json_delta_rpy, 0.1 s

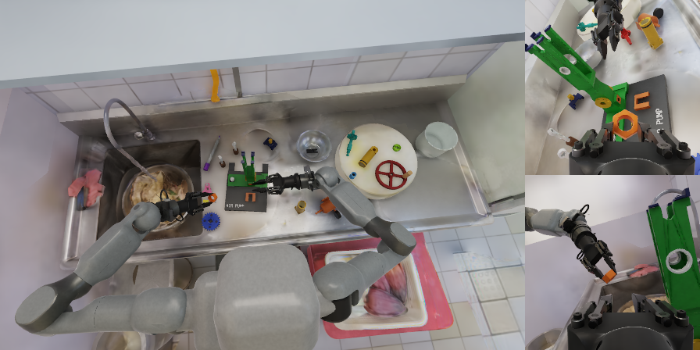R 414 -27 197, -2 100 -7, 97 1 -24, 31. L 387 155 189, 34 -73 -60, -86 3 -51, 34. Camera 75 -44 1285, 34 -2 -94, -10 -100 -2

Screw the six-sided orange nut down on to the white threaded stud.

{"right": {"position": {"x": -12.1, "y": 15.7, "z": 0.1}, "rotation": {"roll": 0.2, "pitch": 5.6, "yaw": -0.9}}, "left": {"position": {"x": 0.1, "y": 0.3, "z": 0.0}, "grip": 0.00}}
